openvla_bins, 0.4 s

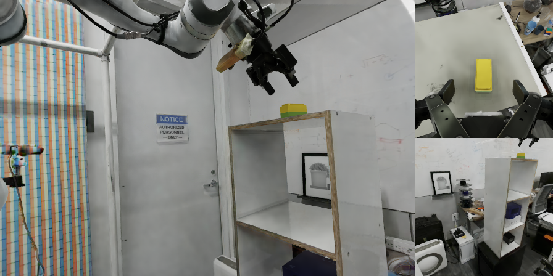R 210 -131 576, 61 77 19, 36 -6 -93, 88. Camera 240, -6 -100 4

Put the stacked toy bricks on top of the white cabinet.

128 129 128 128 127 128 254
